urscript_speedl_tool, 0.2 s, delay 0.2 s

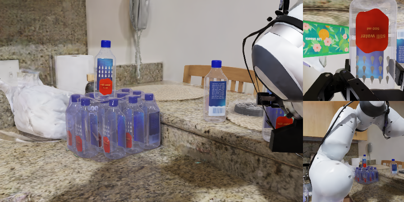R 303 155 729, 12 25 96, -99 -2 13, 63. Camera 370, 0 21 98, 100 0 0

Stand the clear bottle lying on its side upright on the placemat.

speedl(in_tool([-0.002, -0.001, -0.001, 0.00, 0.01, 0.02]), a=5)
rq_move(186)
